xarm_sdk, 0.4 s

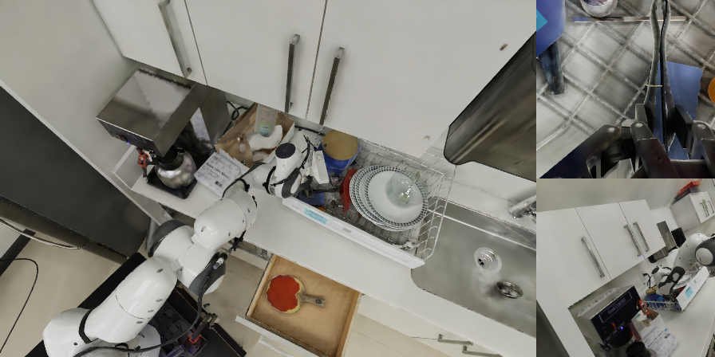R 835 -106 55, 22 -29 -93, -70 -71 5, 30. Camera 338 -293 1185, 34 29 -89, 64 -77 -1
arm.set_servo_cartesian([835.2, -106.4, 54.8, 176.8, -21.1, -43.4])
arm.set_gripper_position(288)

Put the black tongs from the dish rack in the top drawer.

arm.set_servo_cartesian([818.4, -110.2, 160.2, 176.7, -20.9, -43.4])
arm.set_gripper_position(0)
